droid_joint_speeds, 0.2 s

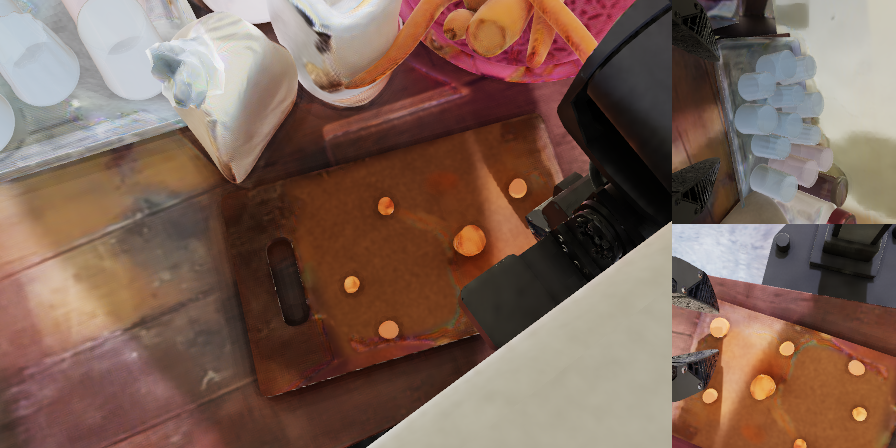R joints 79 -139 -52 -143 -66 66 -1, 215 -174 49, 0 0 -100, 97 26 0, 36. L joints 21 9 29 -154 -13 74 -55, 370 333 184, 78 -23 -59, -26 -96 2, 92. Camera 162 49 835, 19 -7 -98, -35 -94 0

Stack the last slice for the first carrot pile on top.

[0.03, 0.02, 0.06, 0.01, 0.08, -0.03, 0.00, 0.61, 0.00, 0.00, 0.00, 0.00, 0.00, 0.00, 0.00, 0.00]
